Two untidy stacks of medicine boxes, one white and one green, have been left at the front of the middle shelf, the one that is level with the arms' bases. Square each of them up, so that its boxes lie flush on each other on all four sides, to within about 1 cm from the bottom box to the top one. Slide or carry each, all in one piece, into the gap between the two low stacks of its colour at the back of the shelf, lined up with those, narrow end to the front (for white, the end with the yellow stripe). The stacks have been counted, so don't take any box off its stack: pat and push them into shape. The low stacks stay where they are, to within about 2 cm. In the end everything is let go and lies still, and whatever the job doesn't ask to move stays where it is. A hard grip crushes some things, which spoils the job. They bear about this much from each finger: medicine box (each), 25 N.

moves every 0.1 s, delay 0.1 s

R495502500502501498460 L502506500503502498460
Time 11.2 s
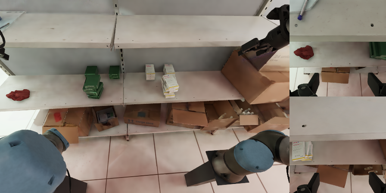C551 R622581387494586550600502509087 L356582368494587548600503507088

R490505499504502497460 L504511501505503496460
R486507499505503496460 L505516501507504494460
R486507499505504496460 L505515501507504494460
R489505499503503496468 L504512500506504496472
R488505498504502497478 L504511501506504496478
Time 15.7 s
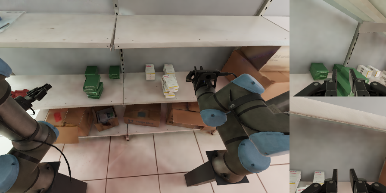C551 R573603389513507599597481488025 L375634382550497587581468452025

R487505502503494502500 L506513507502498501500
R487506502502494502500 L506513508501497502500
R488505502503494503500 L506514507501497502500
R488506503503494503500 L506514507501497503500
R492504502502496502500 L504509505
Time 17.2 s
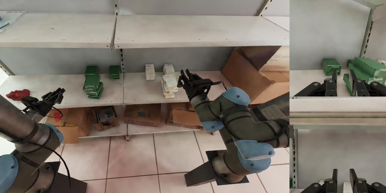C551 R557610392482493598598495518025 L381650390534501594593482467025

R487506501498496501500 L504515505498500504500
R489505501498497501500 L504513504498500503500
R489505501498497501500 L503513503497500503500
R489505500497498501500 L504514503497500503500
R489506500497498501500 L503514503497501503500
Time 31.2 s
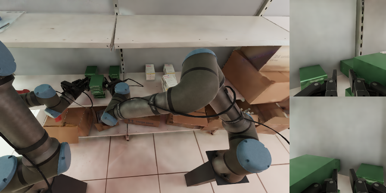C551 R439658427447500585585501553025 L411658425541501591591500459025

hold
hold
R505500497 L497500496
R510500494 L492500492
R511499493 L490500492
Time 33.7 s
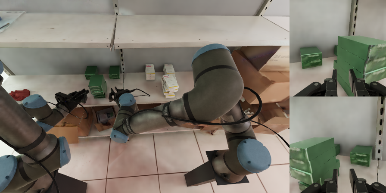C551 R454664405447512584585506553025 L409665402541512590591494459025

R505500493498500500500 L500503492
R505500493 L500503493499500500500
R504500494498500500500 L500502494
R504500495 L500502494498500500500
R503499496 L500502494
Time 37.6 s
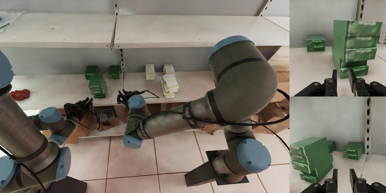C551 R470659398447517583585509552025 L417675392518517597598496483025

R514493501 L512506502501492501500
R514493501 L513505503501491502500
R515493501 L512505503500491502500
R515493501499501499500 L512506504500491501500
R514494501 L511506504500492501500
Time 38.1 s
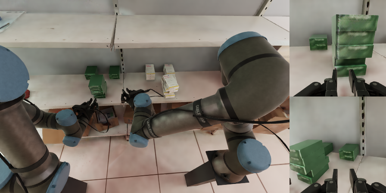C551 R475656397447517583585509552025 L422677393505517598600498495025

R514493501 L511505506501492501500
R515494500 L511504508500492502500
R515493500 L511504508500492501500
R515494501 L508503511500495501500
R515494501 L505503512
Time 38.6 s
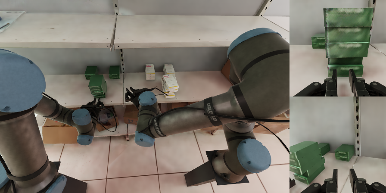C551 R482653397448518584585509551025 L426679396493516598600500507025

R514494501 L504502514
R514494500 L502501514
R514494501 L500501515
R515495501 L498500516
R514495501 L499500517
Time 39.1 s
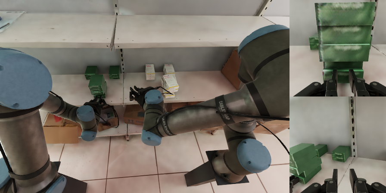C551 R488651397448518584585509551025 L427680403493516598600500507025

R514495501 L499500517
R514494501 L499501517
R515495501 L499500517
R515495500 L499500517
R511497500 L499500512
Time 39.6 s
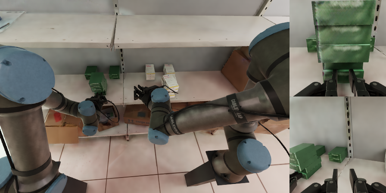C551 R495648397448518584585509551025 L426680410493516598600500507025

R510496501 L499501512
R511496501 L499500513
R515495501 L498500517
R515495500 L498500517
R515495501 L498501517
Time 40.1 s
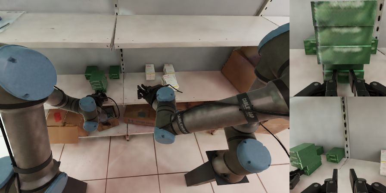C551 R500646397448518584585509551025 L426680416493516598600500507025

R515495501 L499500517
R515496501 L499500517
R515496500 L499500517
R510497501 L499501512
R510497501500501500500 L499500512
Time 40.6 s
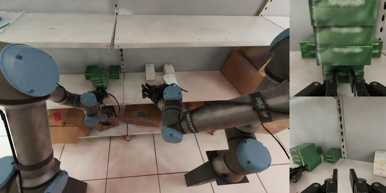C551 R507644397448518584585509551025 L425680424493516598600500507025

R512497501 L499500513
R516496500 L499500517
R515496500 L498501517
R515496501 L498500517
R515496501 L498500517
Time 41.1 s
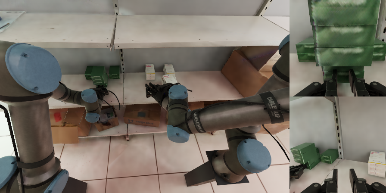C551 R512642397449518584586509550025 L425680430493516598600500507025

R515496501 L499500517
R514496500 L499501517
R511497501 L499500512
R510498500 L499500511
R510498501 L499500510
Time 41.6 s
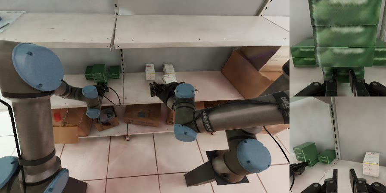C551 R518640397449518584586509550025 L424680436493516598600500507025

R511498500 L499500513
R510498501 L499501511
R509498501 L499500511
R508498501 L499501509
R508499501 L500500508
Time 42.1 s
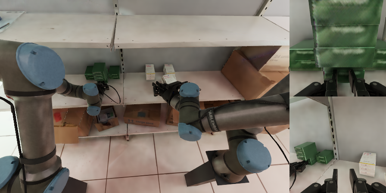C551 R522639397449518584586509550025 L424680441493516598600500507025

R507499500499501499500 L500501507
R507499500 L500500507
R505498500 L499500507
R504499501 L499500506
R504500501 L499500505
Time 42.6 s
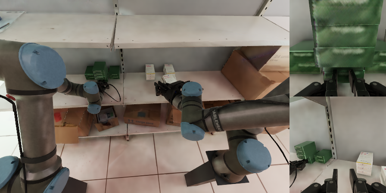C551 R525639397450519584586509550025 L423680444493516598600500507025

R504500501 L500501504
R504499500 L500500504
R504499500 L500500504
R504500500 L500500504
R503500501 L500500504
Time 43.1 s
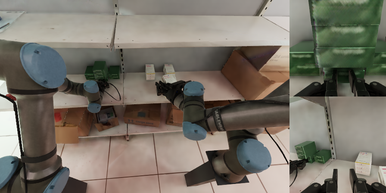C551 R527638397450519584586509550025 L423680446493516598600500507025

R503500501 L500501504
R502500501 L500500503
R503500500 L500501503
R503500500 L500500503
R503500500 L499500504
